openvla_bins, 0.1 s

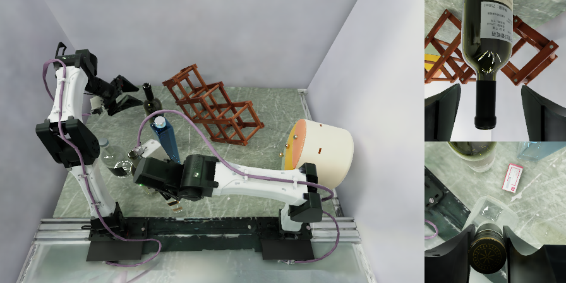R -133 126 642, -47 1 88, 68 -63 37, 29. L -291 -170 808, 50 25 83, -38 -79 47, 70. Camera 854, 4 -52 -85

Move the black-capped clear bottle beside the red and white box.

128 129 130 128 128 128 0 128 128 128 128 128 128 206
